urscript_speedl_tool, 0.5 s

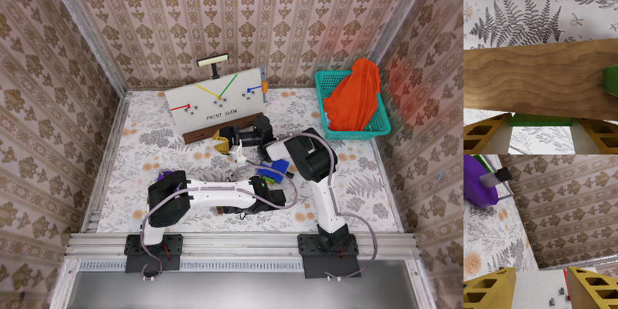R -79 812 514, -100 3 -8, -5 -96 27, 41. L -16 870 301, -32 88 35, 93 23 28, 46. Camera 949, -2 87 49, 100 3 0

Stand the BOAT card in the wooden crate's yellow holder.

speedl(in_tool([0.000, 0.000, 0.000, 0.00, 0.00, 0.00]), a=5) # right
rq_move(139) # right
speedl(in_tool([-0.001, 0.004, 0.000, 0.01, 0.00, 0.00]), a=5) # left
rq_move(150) # left
